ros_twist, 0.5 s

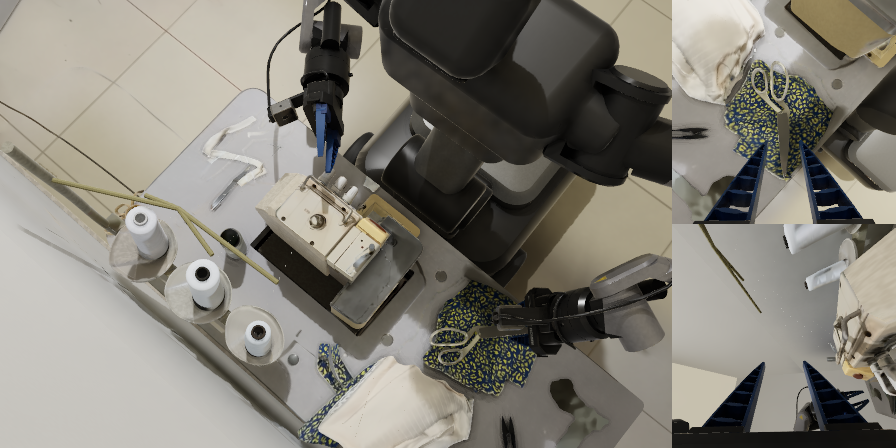R 227 -129 296, 77 60 22, 2 32 -95, 50. L 206 326 115, 29 -31 -90, -73 -68 0, 39. Camera 533 153 1410, -20 -17 -97, -64 77 0

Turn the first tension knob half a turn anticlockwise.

right_twist: {linear: {x: -0.086, y: 0.040, z: -0.143}, angular: {x: 0.57, y: 0.67, z: -0.27}}
right_gripper: {position: 0.050}
left_twist: {linear: {x: 0.000, y: 0.000, z: 0.000}, angular: {x: 0.00, y: 0.00, z: 0.00}}
left_gripper: {position: 0.040}
